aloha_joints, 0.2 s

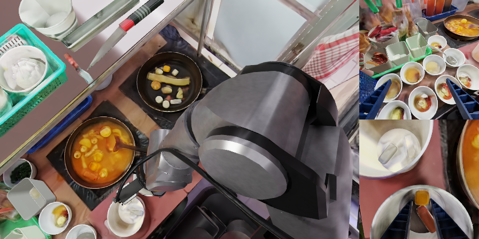R joints 40 -176 -33 -127 34 -6 50, 294 -63 24, 4 31 -95, 99 -14 0, 32. L joints 34 41 69 -129 -72 -82 -56, 244 403 179, 73 -34 -59, -42 -91 0, 101. Camera 245 -159 721, 16 -17 -97, -72 -69 0
[0.586, 0.713, 1.212, -2.254, -1.251, -1.424, -0.973, 1.00, 0.694, -3.079, -0.581, -2.211, 0.585, -0.109, 0.872, 0.32]

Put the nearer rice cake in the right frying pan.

[0.586, 0.713, 1.212, -2.254, -1.251, -1.424, -0.973, 1.00, 0.611, -2.979, -0.583, -2.237, 0.583, -0.216, 0.860, 0.21]
